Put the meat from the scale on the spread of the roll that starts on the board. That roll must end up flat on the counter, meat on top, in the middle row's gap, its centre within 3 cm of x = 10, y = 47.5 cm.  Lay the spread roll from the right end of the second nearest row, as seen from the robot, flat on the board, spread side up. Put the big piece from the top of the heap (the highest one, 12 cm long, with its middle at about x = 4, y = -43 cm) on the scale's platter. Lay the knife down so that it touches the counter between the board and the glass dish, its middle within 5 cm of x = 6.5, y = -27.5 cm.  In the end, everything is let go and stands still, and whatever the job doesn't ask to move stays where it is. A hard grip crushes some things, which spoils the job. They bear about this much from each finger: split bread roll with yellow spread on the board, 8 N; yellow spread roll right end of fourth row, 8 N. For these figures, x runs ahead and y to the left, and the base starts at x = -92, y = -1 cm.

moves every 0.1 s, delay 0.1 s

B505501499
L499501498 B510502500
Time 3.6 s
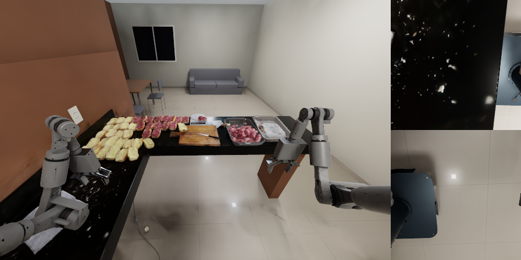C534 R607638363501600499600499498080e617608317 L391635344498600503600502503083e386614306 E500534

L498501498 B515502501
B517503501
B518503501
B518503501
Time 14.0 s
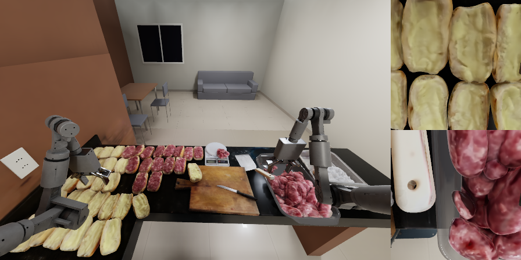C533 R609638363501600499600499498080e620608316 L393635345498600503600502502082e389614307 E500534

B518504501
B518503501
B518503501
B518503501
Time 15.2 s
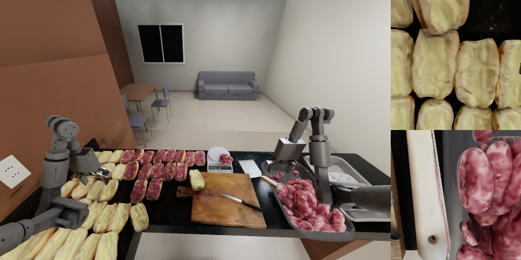C533 R609637358501600499600499497080e619607311 L393635341498600503600502502082e388614303 E500534

hold
R498500504501498500500e500499501
R491501514502494500500e499497504
R481503525504488501500e498493507
R471504536506483502500e498490510
R460506542507479502500e497487513
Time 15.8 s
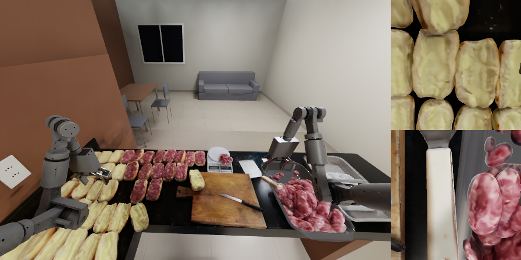C533 R603639366500600504599500510080e618605313 L393635341498600503600502501082e388614303 E500534

R453507543507477503500e497485514
R446509542507477504500e497482515
R443511539507478504500e497481516
R444512535507480504500e497481515
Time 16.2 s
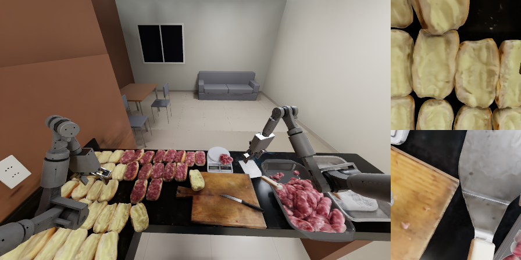C533 R581643385491599514590502543080e617599319 L393635341498600503600502502082e388614303 E500534

R447513530507482504500e498480514
R454513526506485504500e499480513
R464513523505488503500e499481512
R473512521505491502500e499483510
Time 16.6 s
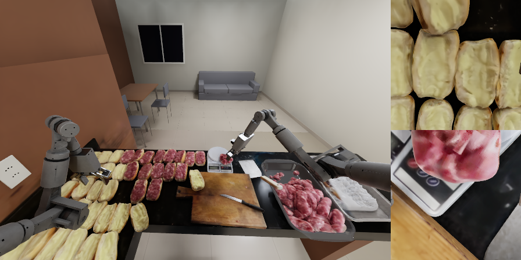C533 R559648398480596520576502565080e616591325 L393635341498600503600502502082e388614303 E500534

R481509517504494502500e500486507
R488506513504496501500e500490505
R495504507502498500500e501494503
R499502503e500498501
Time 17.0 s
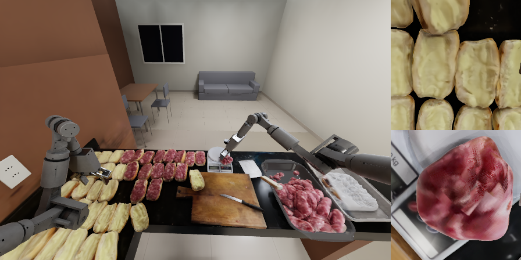C533 R551652405476594524570500572080e616585328 L393635341498600503600502501082e388614303 E500534

hold
hold
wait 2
R501505502
R503511504
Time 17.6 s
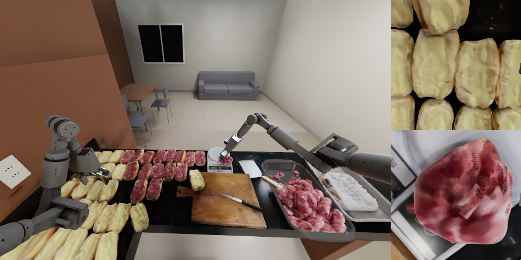C533 R552653405476594524569500572080e616585328 L393635341498600503600502502082e388614303 E500534

R503513504500501501500
R502508502
R501509500
R500512500
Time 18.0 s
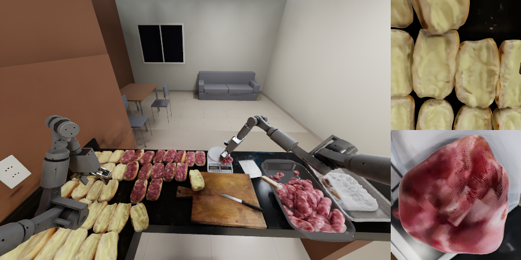C533 R553657407475594525570500571080e615586328 L393635341498600503600502501082e388614303 E500534

R500511499
R500507500
R500505500
R500503500500500500495
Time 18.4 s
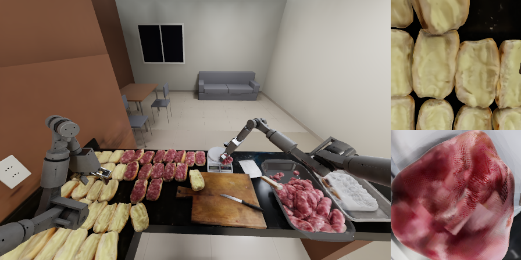C533 R553660407475594525570500571080e615587327 L393635341498600503600502501082e388614303 E500534

R500501500500500500495
R500500500500500500495
R500500500500500500495
R500500500500500500495
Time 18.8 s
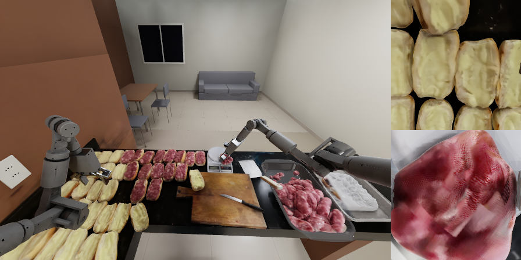C533 R552660407475594525570500571075e614588327 L393635341498600503600502501082e388614303 E500534

R500500500500500500495
R500500500500500500495
R500500500500500500495
R500500500500500500495
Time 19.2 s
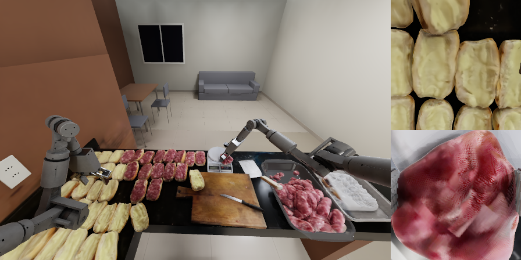C533 R552660407475594525570500571070e614588327 L393635341498600503600502501082e388614303 E500534

R500500500500500500495
R500500500500500500495
R500500500500500500495
R500487499500500500508
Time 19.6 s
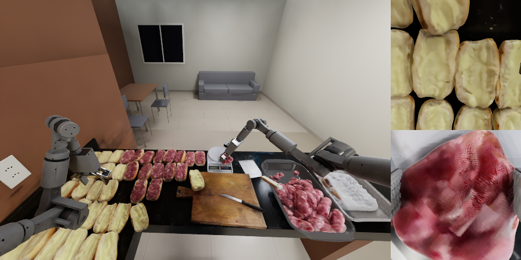C533 R552660407475594525570500571067e615587327 L393635341498600503600502501082e388614303 E500534

R500474499
R500466497
R500463493
R500468493
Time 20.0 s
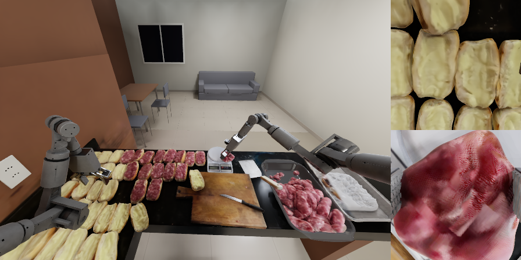C533 R553651405475594524570500571067e617585328 L393635341498600503600502502082e388614303 E500534

R500476494
R500487497
R500497500
hold
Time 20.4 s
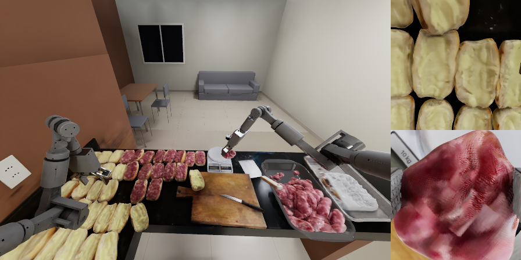C533 R553643403475594524570500571067e619582329 L393635341498600503600502502082e388614303 E500534

hold
R495500498e498499501
R481500492e494498502
R464500484e487495505
R449499475e481493506
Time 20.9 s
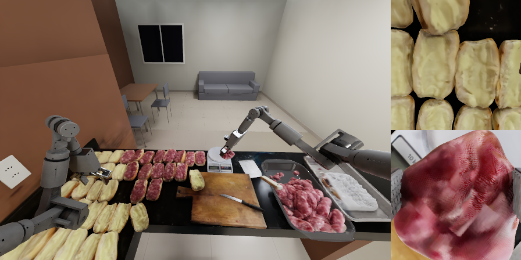C533 R548643401476594524571500570067e617581330 L393635341498600503600502501082e388614303 E500534

R441500466e477490507
R439501459e475488507
R441502454501500500500e474487507
R449505452e474487506
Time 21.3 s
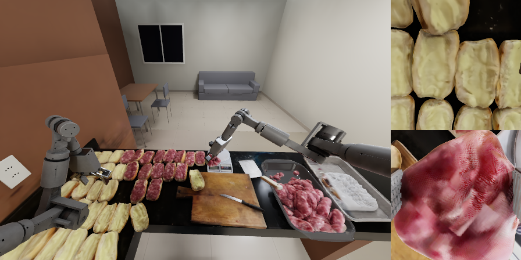C533 R524644386476594525572500570067e608577333 L393635341498600503600502501082e388614303 E500534

R457505453e476486505
R470506460e480488504
R478505468500499499500e483490503
R487503480e488494502
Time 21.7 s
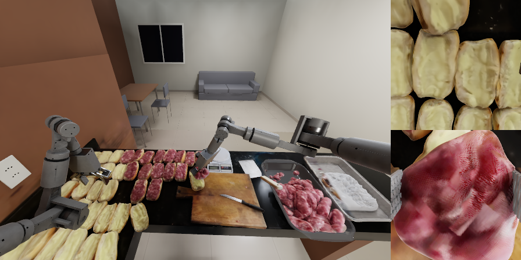C533 R508646368476594525572500570067e600572335 L393635341498600503600502501082e388614303 E500534

R495501493e495498501
hold
hold
hold
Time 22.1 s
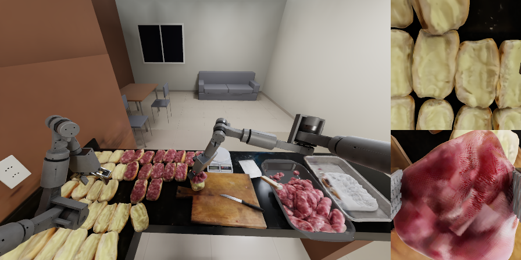C533 R505647364476594525571500570067e597571335 L393635341498600503600502501082e388614303 E500534

hold
R499506500
R498512500
R497511500500499499500
R498512500
R499514500
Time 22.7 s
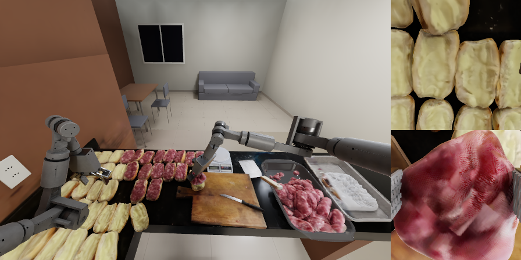C533 R504650364476594525571499571067e596573335 L393635341498600503600502501082e388614303 E500534

R500511499
R500507499
R500503500500500500514
R500500500500500500513
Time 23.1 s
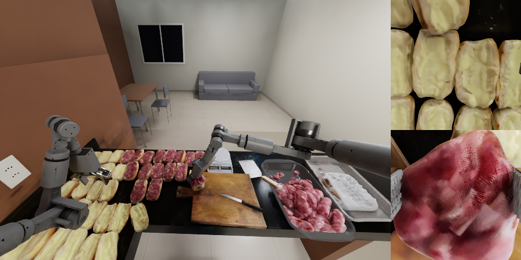C533 R504654364476594525570499571068e595575334 L393635341498600503600502501082e388614303 E500534

R500500500500500500511
R500501500500500500506
hold
hold
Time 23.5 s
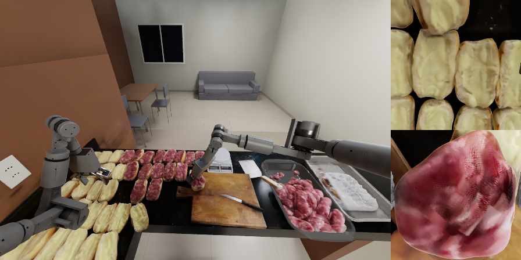C533 R504654364476594525570499571077e595574334 L393635341498600503600502501082e388614303 E500534

hold
R502481500
R503463500
R504461502500500501478
R506465502500500501478
R505480502501500500482
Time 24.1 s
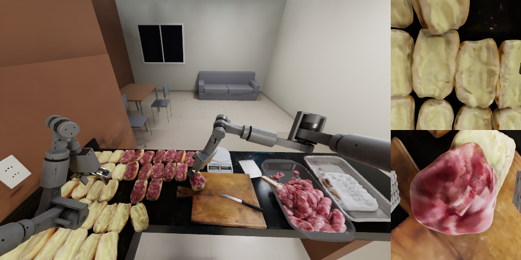C533 R505642364476594524571500571065e597569336 L393635341498600503600502502082e388614303 E500534

R501495501
R500499500500500500506
hold
hold
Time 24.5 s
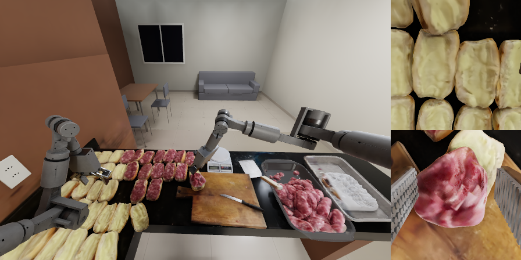C533 R506638364476594525571500571053e598566337 L393635341498600503600502501082e388614303 E500534

hold
R501501500500499500500e502498501
R506503501502497499500e508493502
R515506501505494498500e517486503
R524509499506492498500e525479504
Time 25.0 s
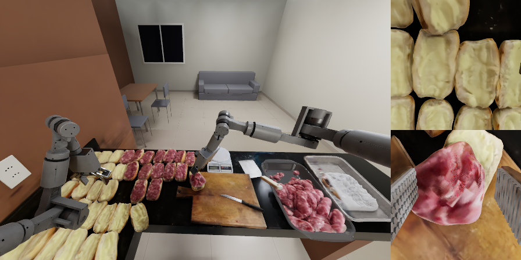C533 R508639364476594526568497573053e601564337 L393635341498600503600502502082e388614303 E500534

R534513496505490497500e532473504
R542516492504489496500e535469502
R553519486502490495500e538465499
R562520478499491495500e540462496
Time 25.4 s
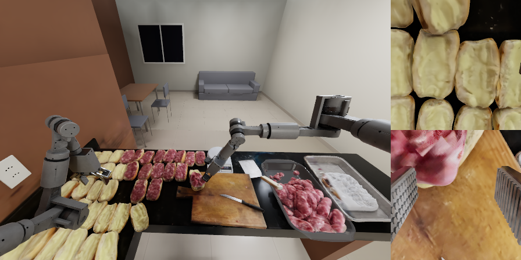C533 R522646360475593528556490582053e614552338 L393635341498600503600502502082e388614303 E500534

R567519472497493495500e540461493
R569517466495495496500e538463490
R566514463493497497500e535466487
R560509463493499497500e531470486
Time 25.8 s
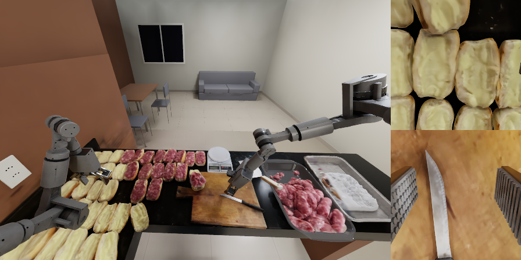C533 R550654346478596519546493588053e629537335 L393635341498600503600502501082e388614303 E500534

R549505467494501498500e525475487
R536503473495501499500e519481489
R521501485497501500500e511489493
R509500495e505495497
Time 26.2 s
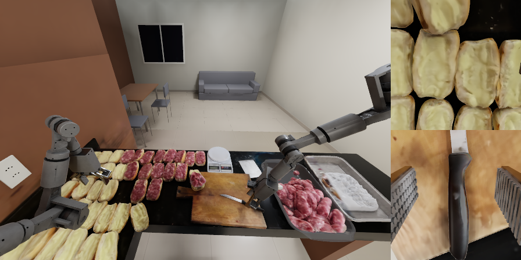C533 R568656333480597511547500589053e639528331 L393635341498600503600502501082e388614303 E500534

R502500500
hold
hold
hold
R505501498498499496484
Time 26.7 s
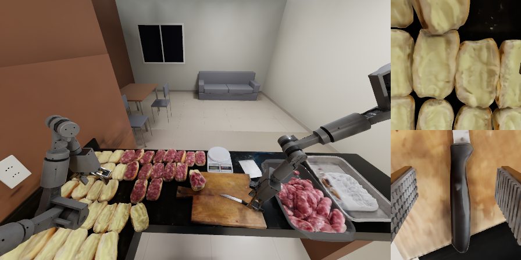C533 R569656332480597511547500588053e640527330 L393635341498600503600502501082e388614303 E500534

R511503497496497493484
R510506498497497493487
R509509498497497493500
R507508497497497494500
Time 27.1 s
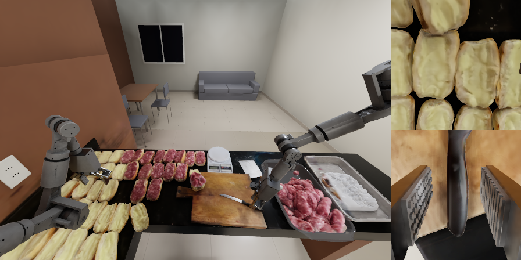C533 R573658331488599505543500590034e637527332 L393635341498600503600502501082e388614303 E500534

R504510498499499497500
R501512499
R500514499
R500510500
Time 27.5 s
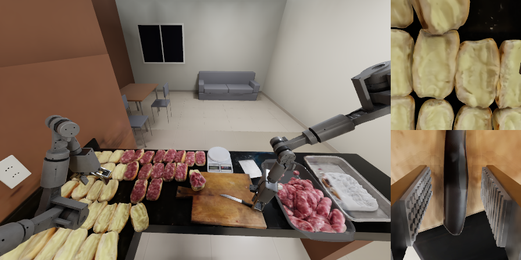C533 R574662331492600504542500591034e634529333 L393635341498600503600502501082e388614303 E500534

R500506499
R500503500500500500474e496498501
R500501500500500500474e497496501
R500500500500500500481
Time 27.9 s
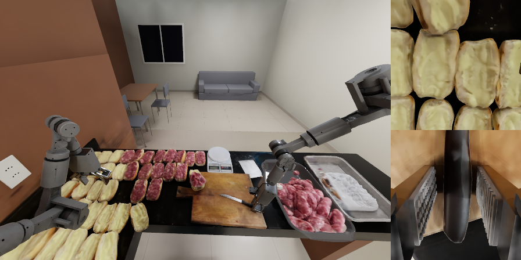C533 R575665330493600503542500591023e633531334 L393635341498600503600502501082e388614303 E500534

R500500500500500500491
R500500501500500500491
R500500500500500500491
R500481499
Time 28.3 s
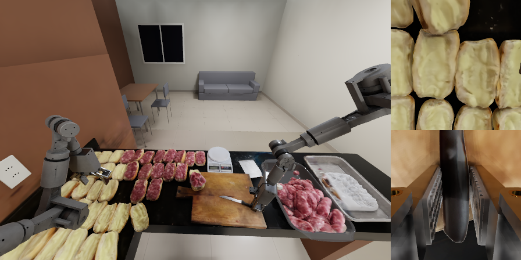C533 R575665330493600503542500591019e633530334 L393635341498600503600502501082e388614303 E500534

R500461500
R499459502
R499463503
R500480502
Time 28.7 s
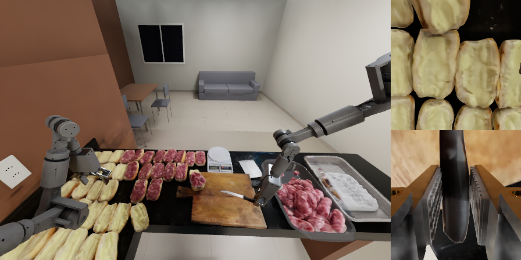C533 R575651330493600503542500591019e635521331 L393635341498600503600502501082e388614303 E500534

R500495502
hold
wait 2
R500500500500501500490e501500500
R502501500500504500490e502501500
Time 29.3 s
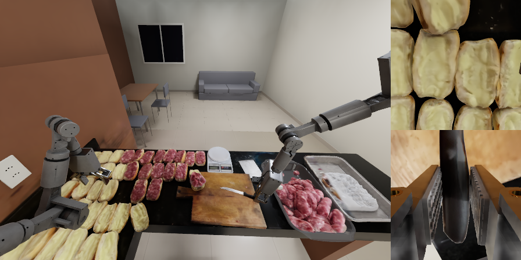C533 R574647331492600504542500591019e636518330 L393635341498600503600502501082e388614303 E500534

R504503499499507500490e503502499
R505504498499510500490e503503500
R507505497500513499490e503504500
R509506496500516499490e504505500
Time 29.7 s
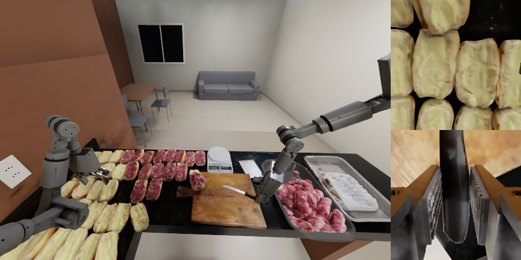C533 R576649330493600504553500584019e637519330 L393635341498600503600502501082e388614303 E500534

R510506496499518500490e505505499
R511507496499519499490e505506499
R511508496500520499490e504507500
R511508495500521500490e505507499
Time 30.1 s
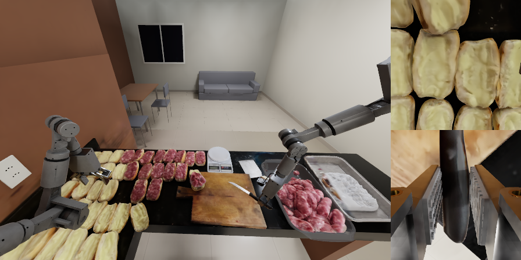C533 R581652329496600505575500566019e639521329 L393635341498600503600502501082e388614303 E500534

R511507495500521500490e506507499
R511507495500522499490e505507499
R510507495500522500490e505507499
R510507496501520500490e505506499
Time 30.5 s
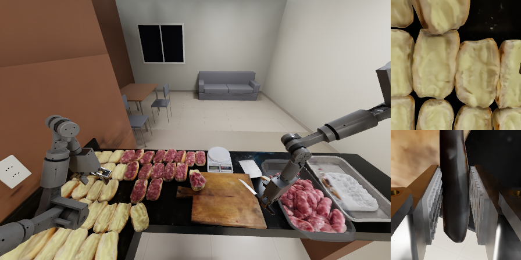C533 R585655327498600506593499538019e641524329 L393635341498600503600502501082e388614303 E500534

R510506496501519500490e505506499
R508505496501518501490e505505498
R507505497501517500490e504505499
R506504497500514500490e503505499
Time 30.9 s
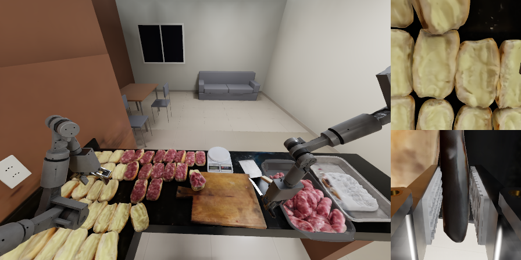C533 R589657325500600509600499509019e643526328 L393635341498600503600502501082e388614303 E500534

R504503498500510501490e503503499
R504502499501508500490e502502499
R503502499500505500490e501502500
Re501500500
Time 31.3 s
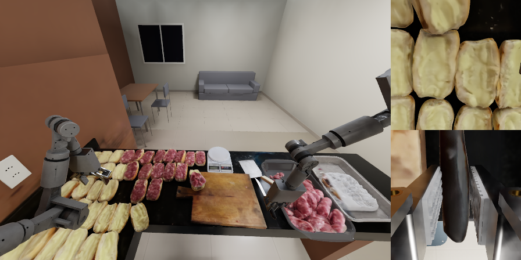C533 R591658325501600509600500495019e644528328 L393635341498600503600502501082e388614303 E500534

hold
hold
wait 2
R499506500
R499511500
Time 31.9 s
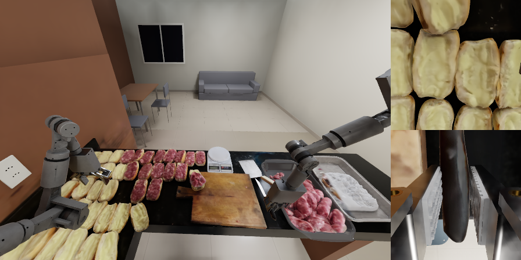C533 R591659324500600509600500494019e644528328 L393635341498600503600502501082e388614303 E500534

R500514499
R500514499
R500514499e490506506
R500514499e489506506
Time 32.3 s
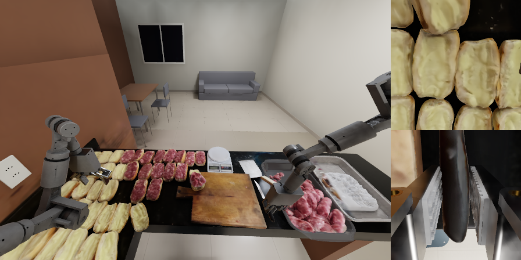C533 R591664324500600508600500494019e643532329 L393635341498600503600502501082e388614303 E500534

R501513499
R499509500
R500506499
R500503500501500500514
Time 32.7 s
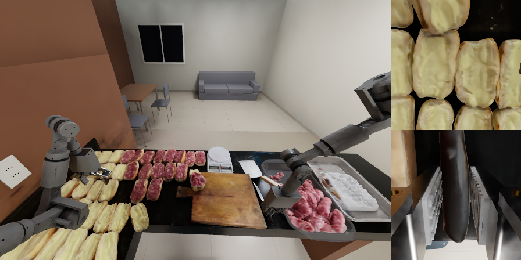C533 R591669324500600509600500494019e640534331 L393635341498600503600502501082e388614303 E500534

R500501500501500500514
R500500499500500500512
R500500500500500500505
hold
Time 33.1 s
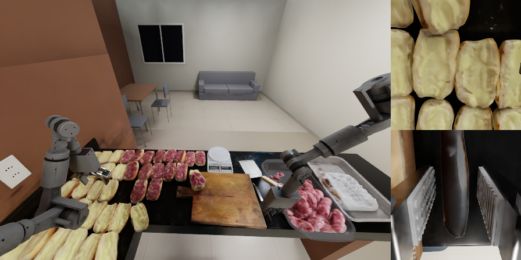C533 R591669325500600510600500494029e640534331 L393635341498600503600502501082e388614303 E500534

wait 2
R500481500
R500463500
R499451502499501500500e505454489
R499447502498502500500e507450485
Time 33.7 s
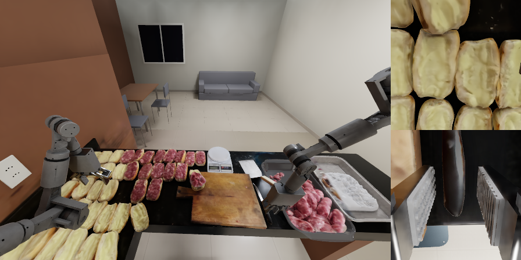C533 R591659323501600508600500493029e642527329 L393635341498600503600502501082e388614303 E500534

R500445504495506501500
R500445503491509502500
R500453504492509502540
R499462504494507502540
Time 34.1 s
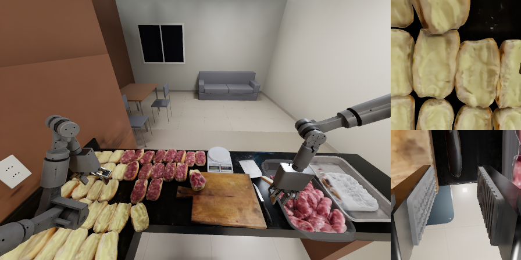C533 R591637323500600497599500485034e648510321 L393635341498600503600502501082e388614303 E500534

R499481503498503501535e503488492
R500496502500501500516e498494498
R500499501500500500506
hold
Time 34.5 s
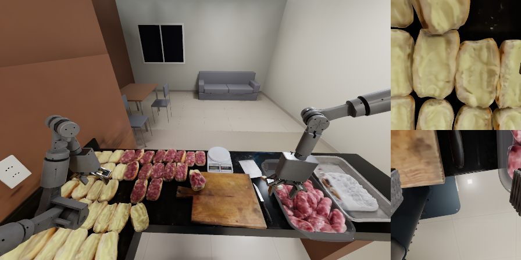C533 R591630324499600494598500480071e650506317 L393635341498600503600502501082e388614303 E500534

hold
hold
R512505507503504499500e505499496
R545516522509512497500e521498483
R582525530513519495500e536497467
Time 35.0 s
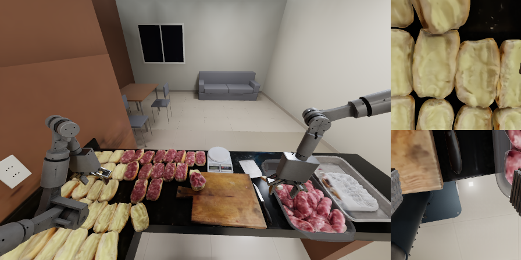C533 R595632327499600498597500476071e653505314 L393635341498600503600502502082e388614303 E500534

R601525522514520494500e540497458
R597520508512518494500e536496458
R565512498507512496500e522497470
R526504496502505499500e509499487
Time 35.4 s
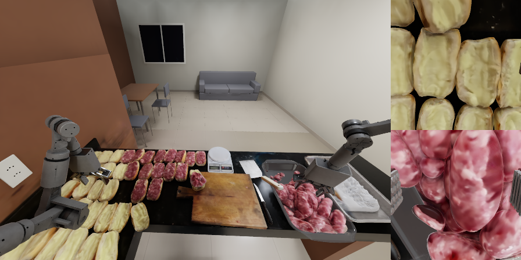C533 R633641334509598516587500451071e666504300 L393635342498600503600502501082e388614303 E500534

R505501499
hold
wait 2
R499505497
R497510494
